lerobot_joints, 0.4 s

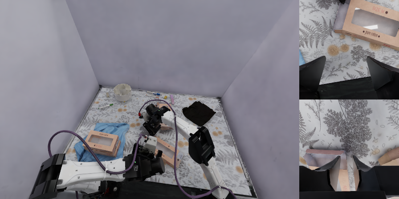R joints 44 138 119 -59 -15 -12, 325 59 31, -2 32 -95, 85 -50 -19, 26. L joints -75 73 49 -43 -40 -56, 154 76 109, 71 -11 -70, -17 -99 -1, 88. Camera -42 64 805, 66 4 -75, 10 -99 3
{"right_j1.pos": 43.9, "right_j2.pos": 137.5, "right_j3.pos": 119.1, "right_j4.pos": -58.8, "right_j5.pos": -14.7, "right_j6.pos": -12.0, "right_grip.pos": 28, "left_j1.pos": -74.8, "left_j2.pos": 73.3, "left_j3.pos": 49.0, "left_j4.pos": -42.8, "left_j5.pos": -40.2, "left_j6.pos": -55.8, "left_grip.pos": 95}

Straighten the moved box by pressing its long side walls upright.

{"right_j1.pos": 42.9, "right_j2.pos": 138.5, "right_j3.pos": 126.1, "right_j4.pos": -65.7, "right_j5.pos": -15.9, "right_j6.pos": -13.7, "right_grip.pos": 28, "left_j1.pos": -75.0, "left_j2.pos": 73.5, "left_j3.pos": 49.2, "left_j4.pos": -42.4, "left_j5.pos": -39.9, "left_j6.pos": -54.7, "left_grip.pos": 94}
